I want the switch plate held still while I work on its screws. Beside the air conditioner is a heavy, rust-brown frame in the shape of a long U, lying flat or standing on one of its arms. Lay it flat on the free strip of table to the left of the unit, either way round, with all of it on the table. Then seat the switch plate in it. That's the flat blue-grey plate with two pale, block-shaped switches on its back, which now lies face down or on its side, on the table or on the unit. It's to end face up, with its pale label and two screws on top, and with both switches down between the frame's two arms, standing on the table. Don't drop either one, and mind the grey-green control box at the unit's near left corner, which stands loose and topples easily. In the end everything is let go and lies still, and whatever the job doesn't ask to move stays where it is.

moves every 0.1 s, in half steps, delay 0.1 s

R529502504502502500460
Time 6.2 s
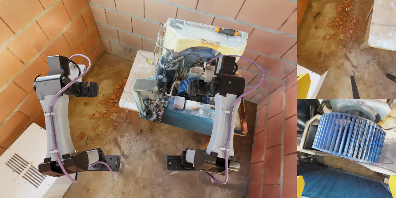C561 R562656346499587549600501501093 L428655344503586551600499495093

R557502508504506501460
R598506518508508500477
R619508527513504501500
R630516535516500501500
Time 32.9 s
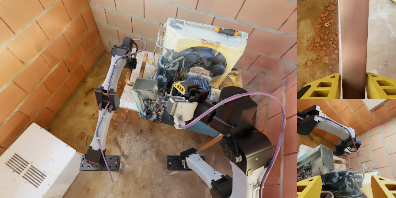C561 R518609312431531566519420557052 L473705419511590542598498478023

L491544451468500505490
L493524459474500504490
L495510466480500502490
L496506474484500501490
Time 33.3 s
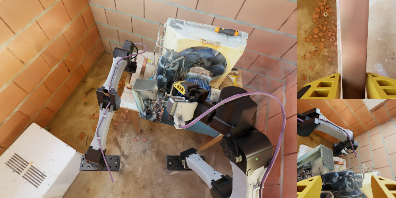C561 R518609312431531566519420558052 L472712415509594534598498479023

L498504480488500501490
L499502484490500500490
L502500489492500500490
L501498494
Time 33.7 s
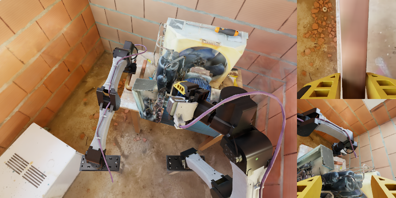C561 R518609312431531566519420557052 L471713413509595530598498479023

L501494496
L502492500
L500492500
L500492500
L499496494
L498500490
L497502488
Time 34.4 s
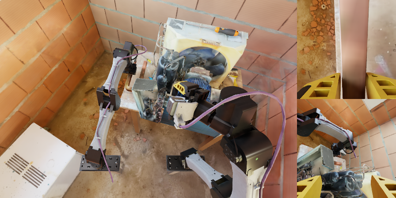C561 R518609312431531566519420557052 L471714412509595528598497479023

L497502486498502500490
L498486490
L503456512516502497490
L504440520521502495490
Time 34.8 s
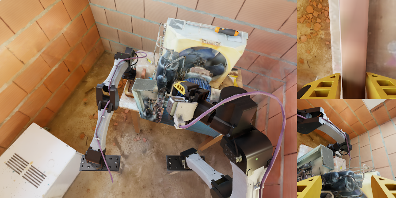C561 R518609312431531566519420557052 L470724405506598517598497480023

L504436518520504496490
L502444510516504499490
L500458500510504500490
L499470494506504501490
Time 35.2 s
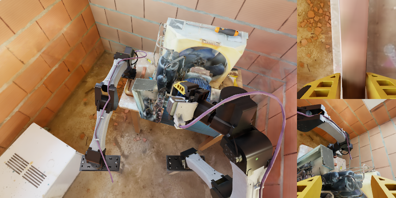C561 R518609312431531566519421558052 L470721406507597521598497480023

L499472494506504501490
L500472498506504501490
L500468500508504500490
L501464504510504500490
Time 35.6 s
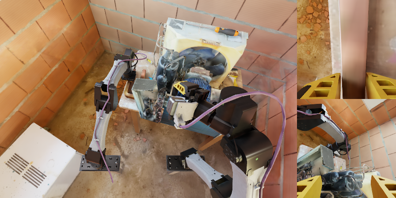C561 R518609312431531566519421558052 L470724404507598518598497480023

L501466504510504500490
L501470504510504500490
L501470504510506500490
L501476504508506500490
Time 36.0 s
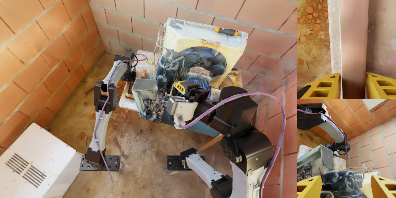C561 R518609312431531566519421558052 L470725404507598519598497480023

L501480504506504501490
L500484502506506501490
L500488502506506501490
L500494500504506501490
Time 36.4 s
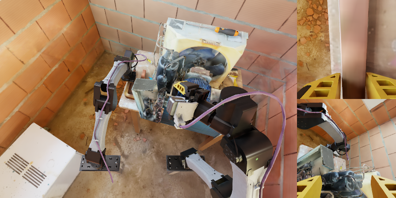C561 R518609312431531566519421558052 L470726404507598521598497480023

L500496502504504501490
L500502502504504501490
L500508502504506501490
L500514502502506502490
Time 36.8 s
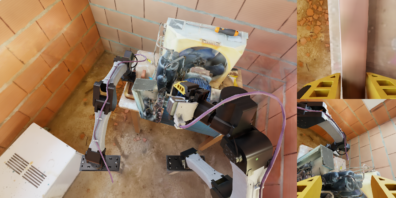C561 R518609312431531566519421558052 L470725404507597522598497480023

L501520504
L501526504
L500530502
L501536504
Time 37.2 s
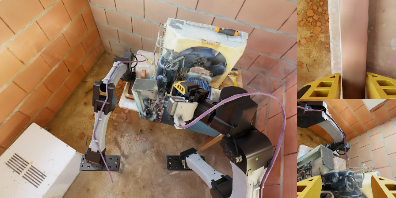C561 R518609312431531566519421558052 L470725404508597522598497480023

L501542504
L501544504
L500548502
L500554502
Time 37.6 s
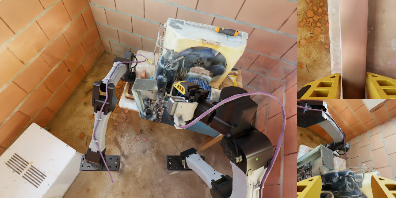C561 R518609312431531566519421558052 L470726404508597523598497479023

L500558502
L500558502
L500558502
L500558502497504503490
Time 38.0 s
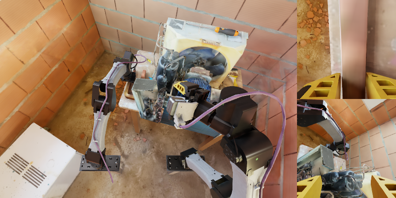C561 R518609312431531566519421558052 L470726404508597524598497479023

L500558502497504503490
L500556502
L500556502
L500500500500500500490
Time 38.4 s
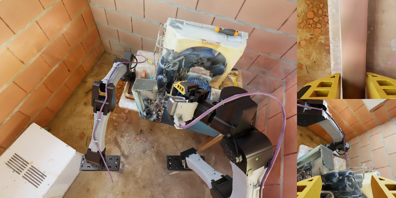C561 R518609312431531566519421558052 L470726404508597524598497479023

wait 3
L500502500500500500540
L500502500500500500540
L497504497498500502540
L486510485492500508518
L485516479490498508512
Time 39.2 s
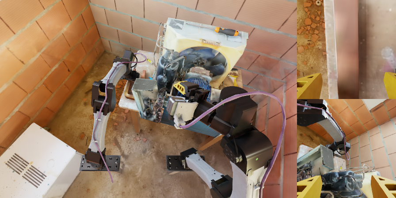C561 R518609312431531566519421558052 L472724407512595529597494478074

L485516479490498508505
L485516479490498508500
L486514481490500508500
L489514486492500508500
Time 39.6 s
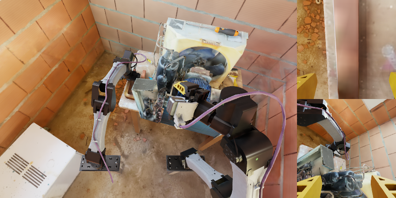C561 R518609312431531566519421558052 L471724405512596526598494479078

L489480488495500505500
L492446492
L497392495505504497500
L502346500512510489500
